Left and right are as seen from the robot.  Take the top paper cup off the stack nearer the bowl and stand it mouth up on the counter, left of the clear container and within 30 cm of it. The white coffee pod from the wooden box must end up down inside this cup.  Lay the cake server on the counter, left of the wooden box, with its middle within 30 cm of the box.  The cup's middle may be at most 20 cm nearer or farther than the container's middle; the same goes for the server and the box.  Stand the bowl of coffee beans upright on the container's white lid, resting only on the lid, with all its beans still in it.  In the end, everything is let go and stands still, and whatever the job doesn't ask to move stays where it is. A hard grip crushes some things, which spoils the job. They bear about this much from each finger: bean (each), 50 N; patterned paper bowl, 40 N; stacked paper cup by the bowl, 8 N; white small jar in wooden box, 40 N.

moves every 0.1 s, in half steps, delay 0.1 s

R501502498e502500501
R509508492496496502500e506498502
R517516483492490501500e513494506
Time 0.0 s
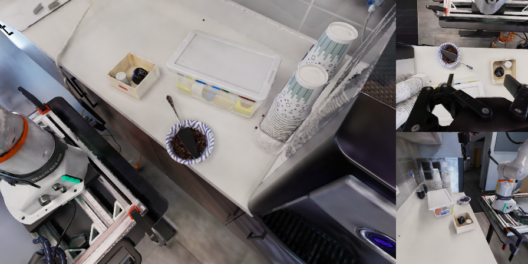C563 R464559347499597477421513560089e384492274

R531528471485482502500e523492510
R545538457478472504500e535488515
R557548446472466508500e545486518
R565556440468458509500e554484523
R573562434463452513500e563484528
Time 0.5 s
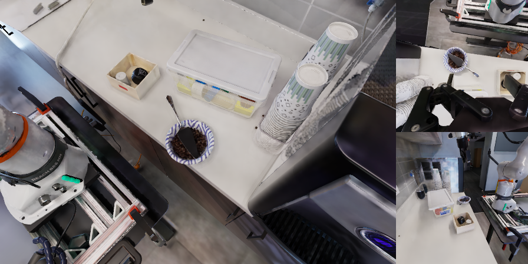C563 R470565340500594466414518548089e388490277

R580564429457446516500e568484535
R587566425452440519500e572484542
R591566420448434523500e574486549
R596566417441430528500e576488556
R598562415436428534500e577492561
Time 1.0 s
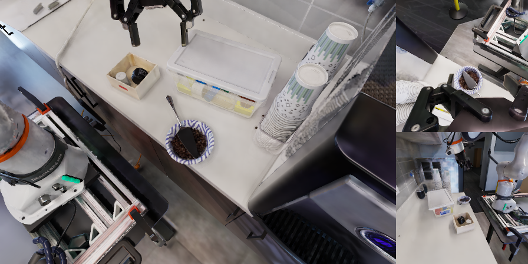C563 R484576324507580440402516510089e399488283

R602556416430424540500e577496570
R604548421427424545500e575500576
R607538426421424551500e569504582
R609530433415424556500e567508587
R608522443409426559500e563514592
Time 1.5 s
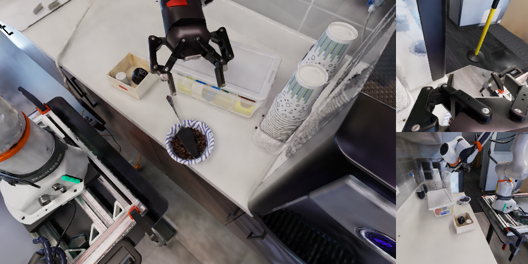C563 R502585307524549416409482463089e412487295

R609514454404428562500e556518597
R607508468398432565500e549524599
R605504480394438567500e545528600
R602500493391442567500e537532601
R597494507387446563500e527536603
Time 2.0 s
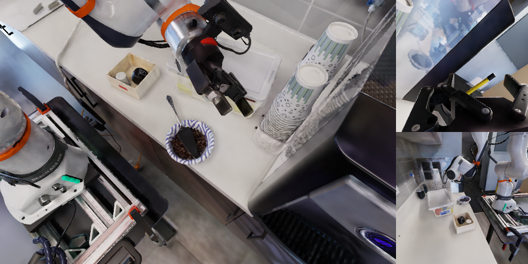C563 R522587298552509415448424460089e422490312

R589490522384450561500e520538602
R582492534381456558500e513542601
R574494543379460554500e507546599
R564496551379464548500e501548596
R555498556381468542500e495548594
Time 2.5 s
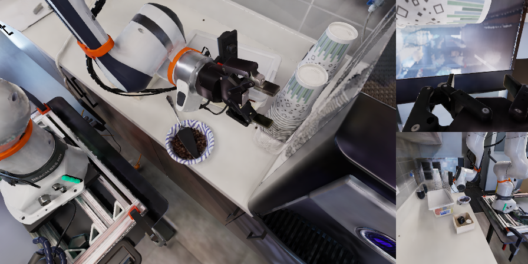C563 R537585301578479441488402518089e426497328

R547500559383472536500e489550589
R538504560387474532500e485550585
R531506559393478526500e481550579
R524506555397480521500e479548572
R518508553405482518500e478546565
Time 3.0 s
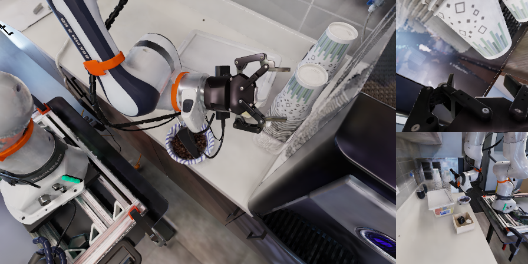C563 R545586311592469476498436577089e424504342

R513508549413484515500e476542558
R509508542421486511500e477538551
R505508536432488508500e478534544
R503506530442490505500e481530537
R502506523455492503500e484524528
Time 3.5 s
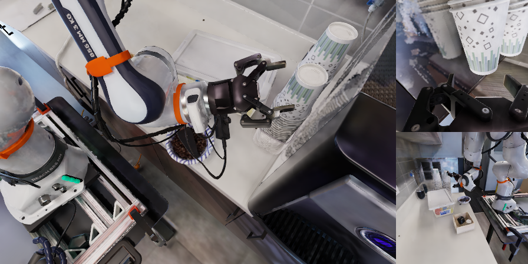C563 R548587319595470500494479598089e422510350

R500504516468494504500e486516519
R499502510479496503500e489510512
R499500507487498502500
R498500506490498502500
R499500504493498502500
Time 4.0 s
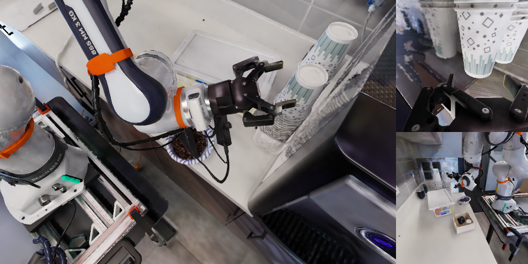C563 R548588321596471507491493599089e420513354

hold
hold
hold
hold
hold
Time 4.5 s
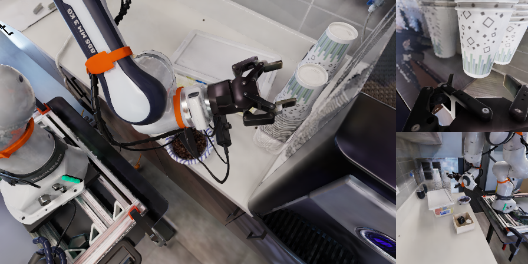C563 R548588322596472508490496599089e420513354

hold
R506498502501500498489
R511498502500500497489
R516498503500500497492e492534533
R520498504e493544539
R524498505501500496500
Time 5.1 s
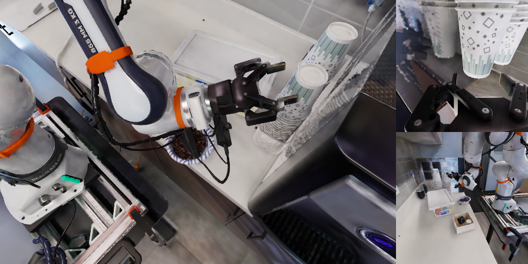C563 R548588322596472508490497599078e420514354

R524496505505500494500
R526496504505500494500
R526498501507502495500e500548537
R524500500507502495500e501548535
R525500498508502497500
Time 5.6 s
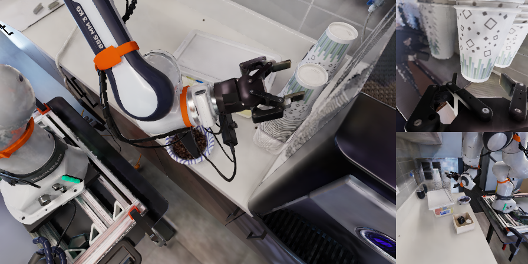C563 R551587323595471509490499600078e419519358

R526500501507500495500
R524500500508500497500
R527500497508500497491
R528502492508502497491e513536522
R529502491510502498494e514536520
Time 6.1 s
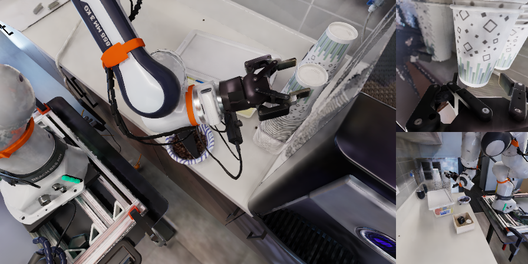C563 R554587324595471510490500599072e419523361

R529504491510502498500
R531506492508502497500
R526504491508502497500
R525510490508502497500
R523516491510502498500
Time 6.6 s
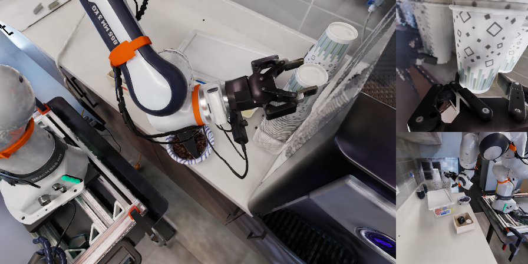C563 R557587325595470510490500599070e420526363

R519518490510502498500
R517522493510502498500e519532514
R515526492510502498500e519534514
R514530493510502498500
R514532493508500499500
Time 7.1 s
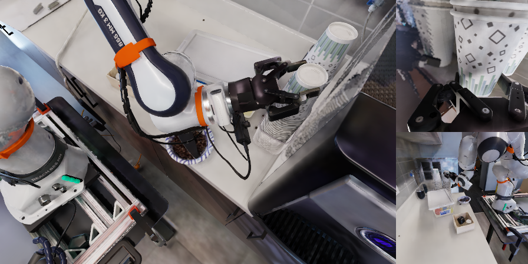C563 R559589324595470509490500600070e421528364

R512532492508500499500
R512530492510502498500
R511530491510502498500
R511530494510502498500
R511530494510500498500
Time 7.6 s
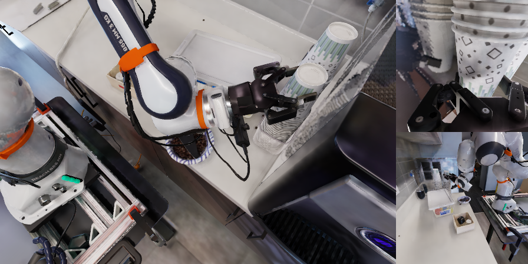C563 R559593325595471510490500600070e422531366

R509530492511500496500
R509530492511500496500
R510530495510500495500
R508532497508500497500
R507538495508500497500
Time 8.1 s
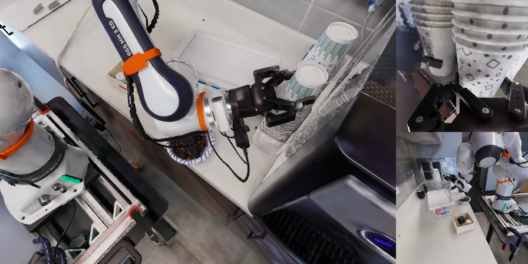C563 R560595324595470509491500600070e424534367

R507544495508500499500
R507550495507500501500
R500500500500500500500
hold
hold
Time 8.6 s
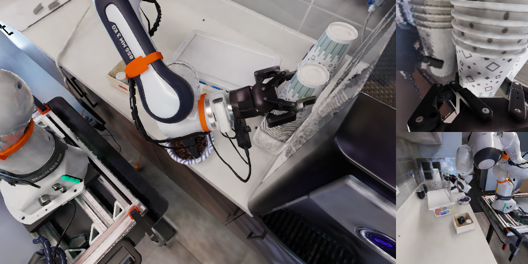C563 R560595325594468509491500600070e425535367

hold
R498488499
R497472497
R494436498
R490410496
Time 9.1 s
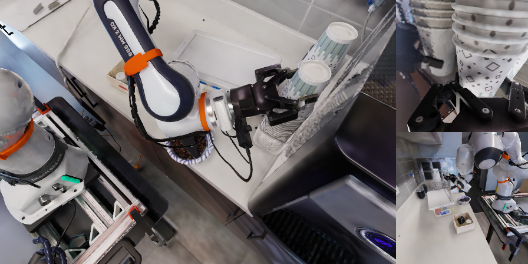C563 R560592325594468510490502600070e423534367

R483386496e433422471
R480374493507502501500e421418466
R477376493507502501500
R477384493509502502500
R482428493507502504500
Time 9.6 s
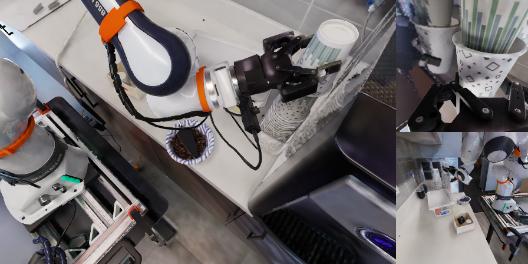C563 R559569325594467510490503599070e411526365

R490466494507502504500e472474484
R497496495e494488492
R500504497
hold
hold
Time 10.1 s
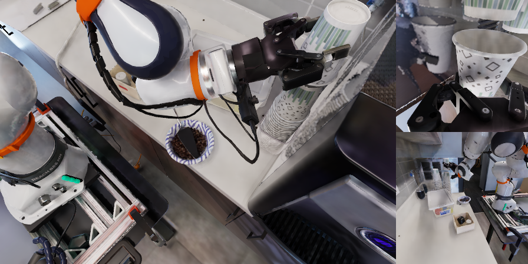C563 R557563324595469508491501600070e404521362

hold
hold
hold
hold
hold
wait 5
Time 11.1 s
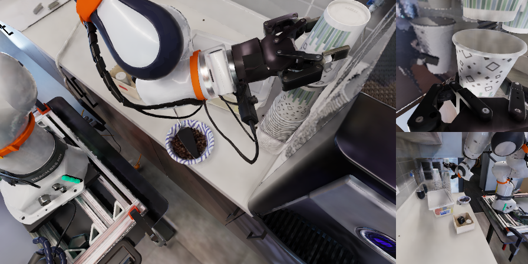C563 R557563324595469508491499600070e404520361

hold
R487500515514498502500
R471502528530498502500
R442504548554498508500
R421506561573498513500
R403512569586498520500
R396518568594498520500
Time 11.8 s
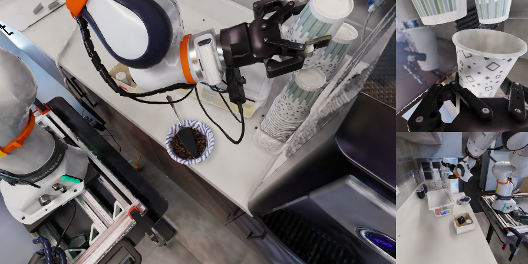C563 R551562333595469503489473595070e396515356

R397528567595498519500
R400534566596500517500
R406538569594500513500
R409540572596502509500
R412546577595504506500
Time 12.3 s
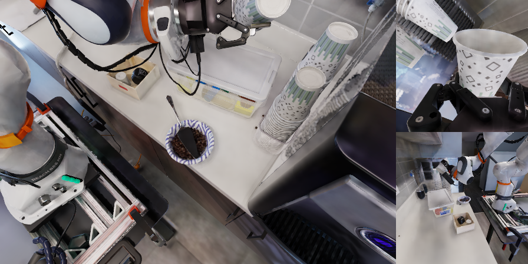C563 R532565349597480489491422562070e379505341

R415548582597508502500
R420552595596510496500
R423554600596514493500
R426560603596516491500
R431562604596520491500
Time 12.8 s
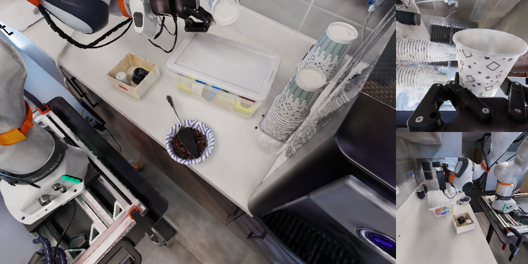C563 R515575366597492475493400506070e376503336

R436564604596522488500
R436564604596522488500
R437564606594522486500
R435566608594522484500
R434574609591524481500
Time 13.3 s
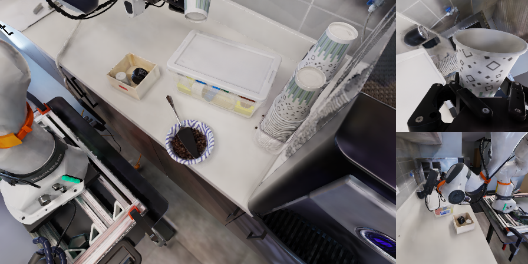C563 R501588386592509462487415449070e377507343

R434582609589526480500
R437602606585526479500
R438618605581526477500
R447640592568526477500
R456656584557524478500
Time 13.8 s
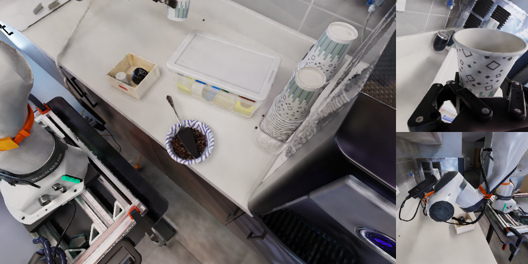C563 R486604406587526458472457414070e375518352

R465670573547524480500
R472680566541524480500
R479678558534522482500
R481672552529520482500
R488648538520516486500
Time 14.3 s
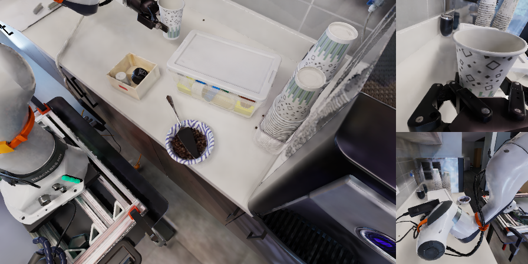C563 R478632418583533455457487411070e374537365

R493628526513512488500
R499602513508508491500
R502584504504506493500
R501560498502504494500
R500542494501504496500
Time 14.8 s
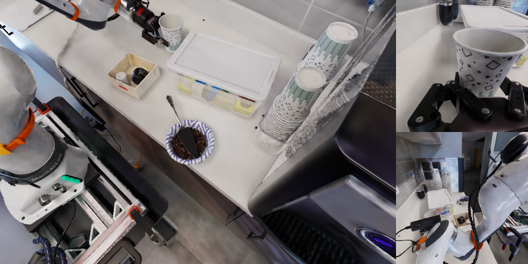C563 R477650423583533454453495412070e377552371

R499532492
R498528490
R499528489501506498519
R499528486500506497519
R501526490500504497517
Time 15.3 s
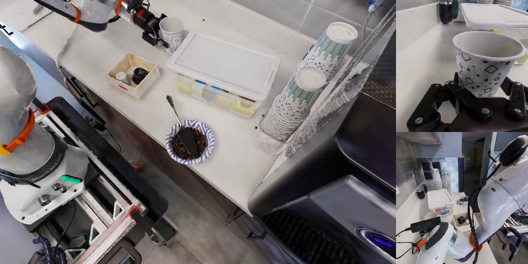C563 R476652423582533454452496412077e377555371

R501518493500502497508
R486502507
R470484516
R447466531
R428452540
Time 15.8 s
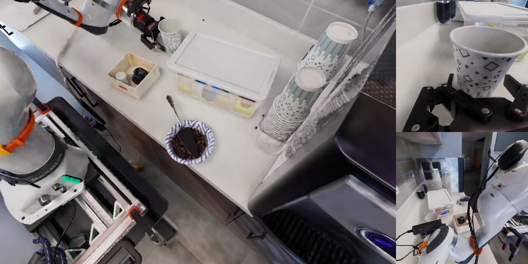C563 R475654423582531452451497413089e377557372

R414440531500486516500
R408432518499476531500
R420432486499462550500
R436434458497452564500
R447438430496446571500
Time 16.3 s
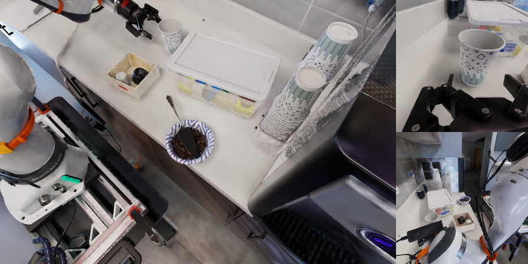C563 R462646432583540462461494408089e373546367

R448446410495444575500
R442454402494440577460
R434460400494438580460e621288346
R425464400496436581460e640312339
R420464406497436582470
